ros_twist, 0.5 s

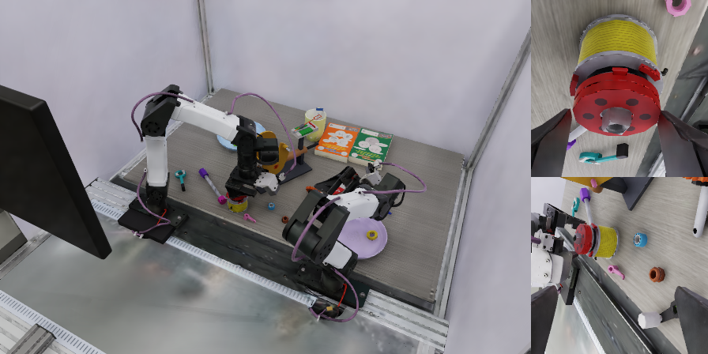R 197 -200 155, 48 83 -29, 28 -46 -84, 86. L 153 82 82, 1 2 -100, -100 -7 -1, 60. Camera -623 -412 1006, 65 33 -69, 45 -89 0

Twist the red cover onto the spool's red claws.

right_twist: {linear: {x: 0.000, y: 0.000, z: 0.000}, angular: {x: 0.00, y: 0.00, z: 0.00}}
right_gripper: {position: 0.087}
left_twist: {linear: {x: -0.001, y: -0.001, z: -0.008}, angular: {x: 0.00, y: 0.01, z: 0.02}}
left_gripper: {position: 0.018}
